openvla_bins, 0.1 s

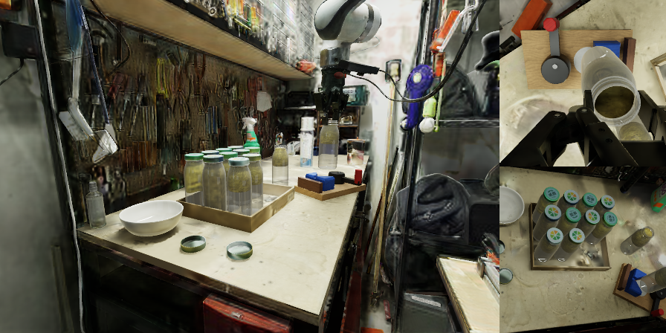R 265 -146 814, 0 98 20, -85 11 -51, 46. Camera 262, -1 -98 -19

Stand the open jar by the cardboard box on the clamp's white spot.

129 129 130 128 128 128 18
